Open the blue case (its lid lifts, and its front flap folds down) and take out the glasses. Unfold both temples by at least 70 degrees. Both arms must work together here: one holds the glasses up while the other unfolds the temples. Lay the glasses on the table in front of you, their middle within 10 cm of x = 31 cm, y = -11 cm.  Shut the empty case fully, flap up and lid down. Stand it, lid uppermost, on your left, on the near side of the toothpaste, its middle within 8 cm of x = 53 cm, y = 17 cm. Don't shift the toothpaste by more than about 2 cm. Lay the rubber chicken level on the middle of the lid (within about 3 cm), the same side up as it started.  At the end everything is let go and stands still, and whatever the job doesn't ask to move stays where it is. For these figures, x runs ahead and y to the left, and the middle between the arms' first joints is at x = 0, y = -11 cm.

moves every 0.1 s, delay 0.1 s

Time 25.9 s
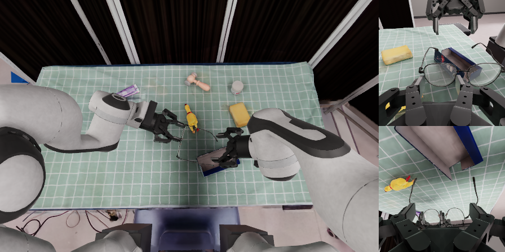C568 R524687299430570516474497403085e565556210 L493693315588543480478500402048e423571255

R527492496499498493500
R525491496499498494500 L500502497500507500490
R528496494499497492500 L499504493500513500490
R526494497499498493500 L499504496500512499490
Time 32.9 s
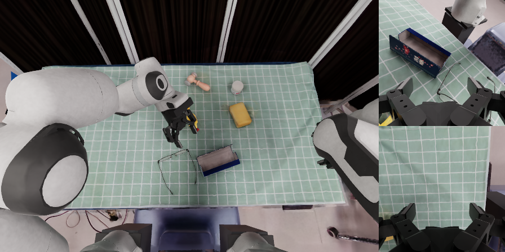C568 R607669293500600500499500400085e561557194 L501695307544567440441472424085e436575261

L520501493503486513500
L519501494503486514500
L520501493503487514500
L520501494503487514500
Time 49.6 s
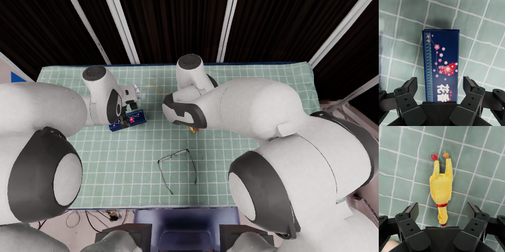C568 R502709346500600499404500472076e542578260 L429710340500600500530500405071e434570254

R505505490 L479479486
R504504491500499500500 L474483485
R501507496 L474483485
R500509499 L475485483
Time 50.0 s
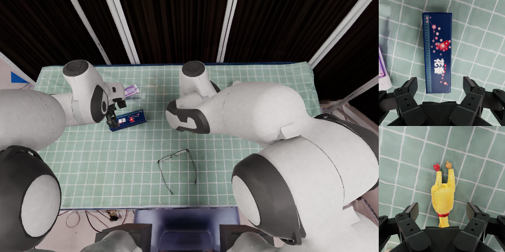C568 R504711342500600500404500471076e543576259 L420701335500600500531500405071e432564245

R500511501 L473488482
R500512502 L471487482
R500512502 L472487483
R500512502 L473488483
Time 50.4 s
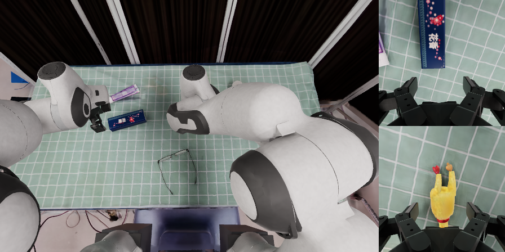C568 R504715342499600500404499471076e542578261 L409695328500600500531500405071e429561237

R500510502 L473488483
R500507502 L474487483
R500505502 L475487484
R500504502e493503501 L485492490
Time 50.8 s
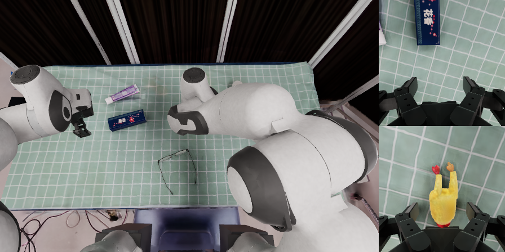C568 R504719342499600500404499471076e542580262 L398690321500600500531500405071e427559231

R500503502e493502500 L489495492
R498502501 L490496493
R499501501 L487494491
R501501502 L489493492
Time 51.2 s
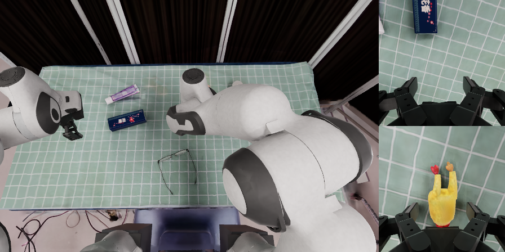C568 R504719342500600500404500471076e540580262 L392688318499600500531500405071e426558228

L494496494
L495497496
L494497495
L495496495
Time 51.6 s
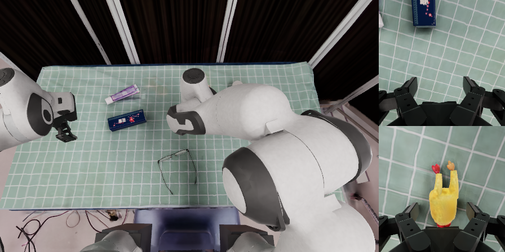C568 R504720342500600500404500471076e540580263 L388686316499600500530500405071e426558225

L495497495
L495498496
R500500500500500500460 L498499497
R500500500500500500460
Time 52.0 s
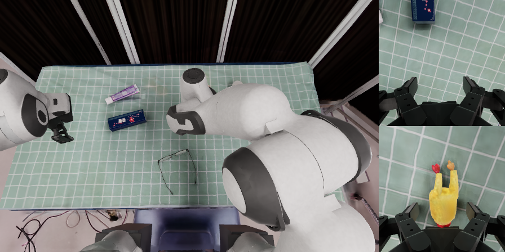C568 R504719343500600500404500471074e540580263 L386685315499600500530500405071e426558224

R500500500500500500460 L502499499
R500500500500500500460
R500500500500500500460
R500500500500500500460
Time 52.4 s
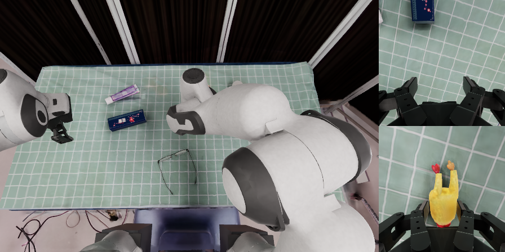C568 R504719343500600500404500471041e540580263 L386685315500600500530500405071e426558224

R500500500500500500464
R500500500500500500471
R500500500500500500471
R500500500500500500471
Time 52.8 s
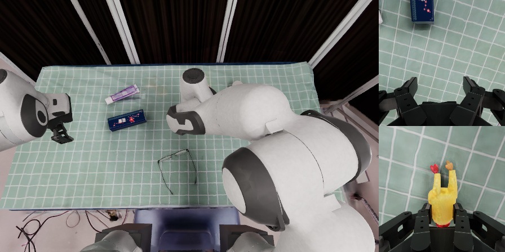C568 R504719343500600500404500471029e540580262 L386685314500600500530500405071e426558224

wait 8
R497484499500492500490
R495468499500484500490
R494455499499482500490
R496456498499482499490
R491468499499482500490
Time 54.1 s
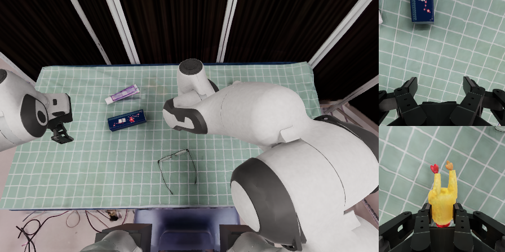C568 R502706343500600500413500451029e542575257 L386685314500600500530500405071e426558224

R486473499500481500490
R477482498500481500490
R472488498500482499490
R466497499500483499490
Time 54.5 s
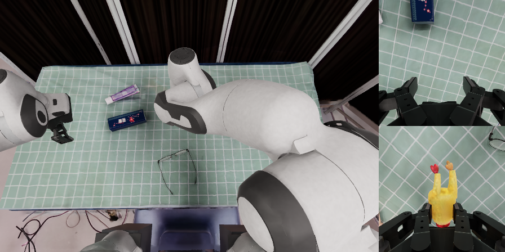C568 R496697343500600500428500431029e543572253 L386685314500600500530500405071e426558224

R465501501500483500490
R478502501500489500490
R479501500500490500490
R474500500500486499490
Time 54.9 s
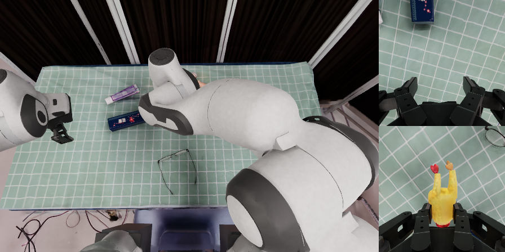C568 R482697342500600500447500415029e539575256 L386685314500600500530500405071e426558224

R474500500500489500490
R475501501500489499490
R475501502500485499490
R476501500499489500490
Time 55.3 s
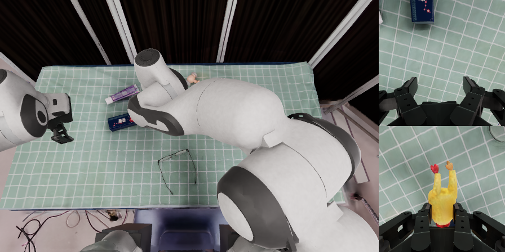C568 R471697341500600500464500407029e536578259 L386685314500600500530500405071e426558224

R473501500500489500490
R474500502500486500490
R476499501500489499490
R474501500500489499490
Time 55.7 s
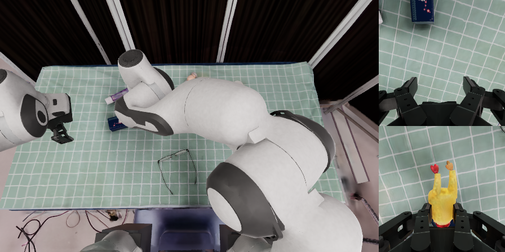C568 R459698341500600500482500402029e532583262 L386685314500600500530500405071e426558224

R474500502501485500490
R476500501500489500490
R475501500500490499490
R473500502500486499490
